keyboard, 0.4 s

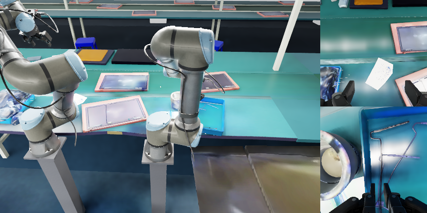R 203 809 1127, -7 100 2, 95 7 -30, 18. L -666 444 1187, 2 87 49, 100 0 -5, 87. Camera 881, 0 59 81, 100 0 0

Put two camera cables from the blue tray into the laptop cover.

R> f24 s3
